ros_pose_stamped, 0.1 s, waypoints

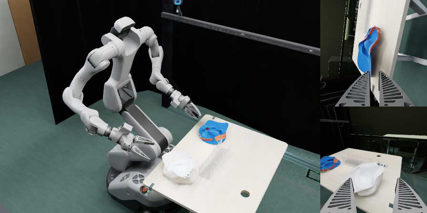R 299 -363 180, 82 38 -42, 42 -91 0, 119. L 277 226 58, 86 6 -50, -48 -18 -86, 24. Base. Camera 1046 -1348 1321, -47 68 -56, 82 57 0
right_pose: {position: {x: 0.2992, y: -0.3630, z: 0.1802}, orientation: {x: -0.824, y: -0.183, z: -0.524, w: 0.116}}
right_gripper: {position: 0.1191}
left_pose: {position: {x: 0.2770, y: 0.2256, z: 0.0582}, orientation: {x: -0.676, y: 0.542, z: -0.366, w: 0.339}}
left_gripper: {position: 0.0236}
base: {forward: 0.0000, left: 0.0000, turn_left: 0.000}

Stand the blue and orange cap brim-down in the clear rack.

right_pose: {position: {x: 0.2997, y: -0.3633, z: 0.1796}, orientation: {x: -0.824, y: -0.182, z: -0.523, w: 0.116}}
right_gripper: {position: 0.1190}
left_pose: {position: {x: 0.2772, y: 0.2255, z: 0.0581}, orientation: {x: -0.676, y: 0.541, z: -0.368, w: 0.338}}
left_gripper: {position: 0.0233}
base: {forward: 0.0202, left: 0.0036, turn_left: 0.001}
